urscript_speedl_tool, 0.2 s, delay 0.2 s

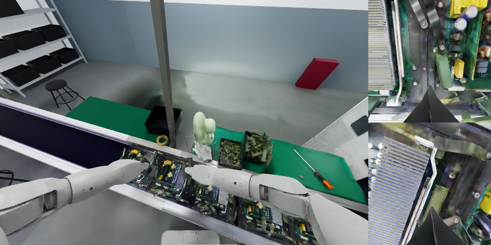R 43 944 324, -1 97 23, 100 0 5, 0. L -224 894 325, 5 99 16, 95 0 -30, 0. Base. Camera 968, 0 75 66, 100 0 0

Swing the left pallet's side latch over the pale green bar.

speedl(in_tool([-0.016, -0.001, 0.011, 0.00, 0.03, 0.02]), a=5) # right
rq_move(255) # right
speedl(in_tool([0.013, -0.020, 0.032, 0.02, 0.04, -0.02]), a=5) # left
rq_move(255) # left
set_base([0.000, 0.000, 0.00])
